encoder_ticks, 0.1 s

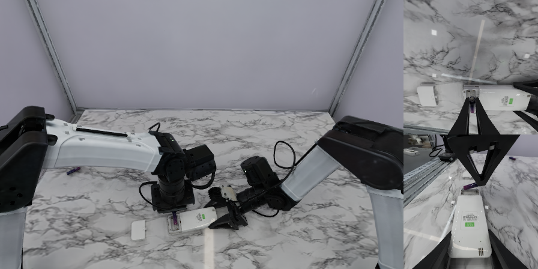R joints 44 120 45 32 -50 -36, 208 -26 13, -18 88 -45, 98 20 1, 55. L joints -61 116 84 -57 -9 -73, 209 77 53, 17 5 -98, 22 -98 -1, 9. Camera -166 2 638, 76 0 -65, 1 -100 1
2549,3411,2560,2409,1483,1643,55,1358,3364,3009,1399,1940,1213,9

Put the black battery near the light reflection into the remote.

2552,3413,2558,2409,1497,1644,14,1360,3373,3003,1415,1933,1209,3
